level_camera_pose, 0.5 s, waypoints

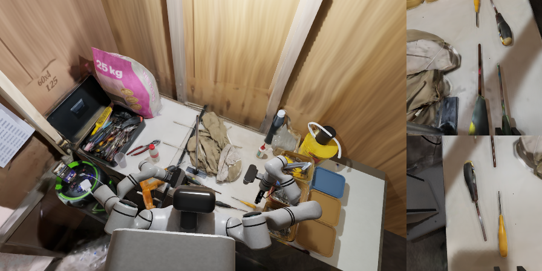R 299 1239 365, -6 99 -16, 44 17 88, 27. L -65 1338 472, 56 83 4, -37 30 -88, 16. Camera 1373, 2 86 51, 100 -2 0
R575810341494599484544517588027 L484834368556583504463530412016

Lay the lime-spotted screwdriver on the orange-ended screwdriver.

L484836368556583504463529412000
